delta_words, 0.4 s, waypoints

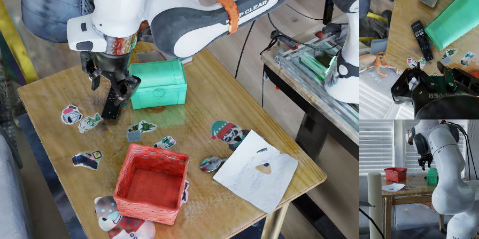R -161 696 629, -21 98 5, 83 21 -52, 60. Camera 783, 0 78 62, 100 -1 0

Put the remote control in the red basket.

R right 5 down 12 near 10 tipaway 10 ccw 18 tipright 6 close 1
